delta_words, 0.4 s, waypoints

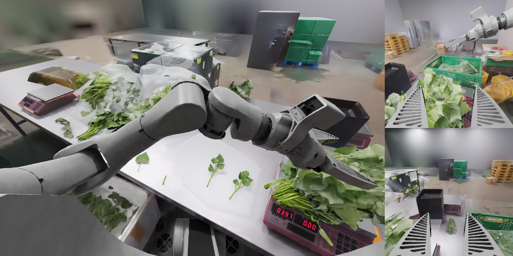R 684 240 198, 31 35 88, 94 0 -33, 81. L 364 283 234, 93 36 -4, -7 6 -100, 115. Base. Camera 659, 0 63 78, 100 0 0

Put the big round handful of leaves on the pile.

R right 0 tipaway 0 open 1 L left 12 up 4 tipaway 0 open 5 B500500500
